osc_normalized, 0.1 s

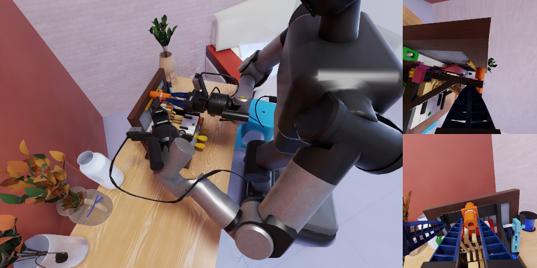R 461 -11 313, 100 -2 0, -2 -98 -20, 31. L 489 64 305, 54 -80 -26, 14 -21 97, 0. Camera 220 458 796, 13 -55 -83, -97 -22 -1

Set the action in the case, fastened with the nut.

[0.000, 0.000, 0.000, 0.000, 0.000, 0.000, 0.53, 0.000, 0.000, 0.000, 0.000, 0.000, 0.000, 1.00]
